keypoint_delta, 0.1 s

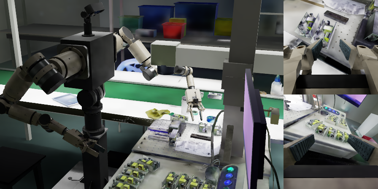R -180 756 1301, 87 38 -33, -22 -29 -93, 76. L 322 788 1754, 10 71 -70, -99 0 -15, 43. Camera 833, 0 34 94, 100 0 0

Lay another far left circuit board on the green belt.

L500503500504500501496500499
